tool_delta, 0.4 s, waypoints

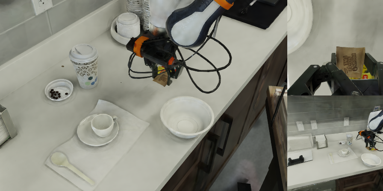R 60 686 778, 1 100 2, -81 0 58, 50. Camera 754, 0 70 71, 100 0 0

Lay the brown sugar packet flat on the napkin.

R606493414500502486490
